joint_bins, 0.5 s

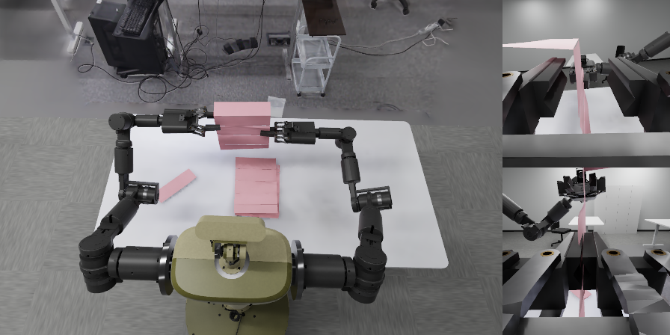R joints -38 71 69 -53 119 87 -81, 534 -87 395, -2 100 1, 100 2 1, 1. L joints -138 -91 92 -81 -91 86 55, 519 91 471, 1 -100 4, -100 -1 -8, 38. Camera -142 -41 1379, 46 0 -89, 4 -100 2

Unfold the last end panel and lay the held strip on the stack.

128 128 128 128 128 128 128 0 114 127 129 140 128 127 120 125
